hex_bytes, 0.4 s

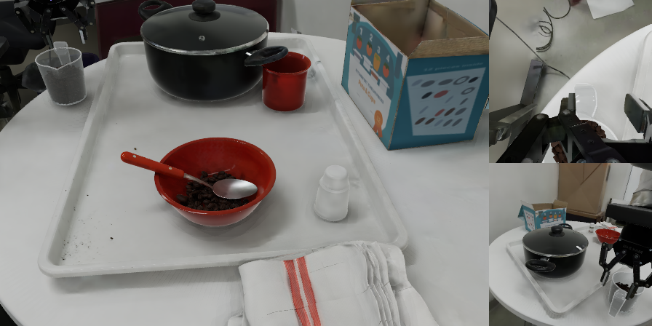R -344 352 832, -11 92 37, 95 -1 31, 55. Camera 442, 0 62 79, 100 0 0

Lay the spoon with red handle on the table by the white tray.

64889C61F8A37BC6028C4
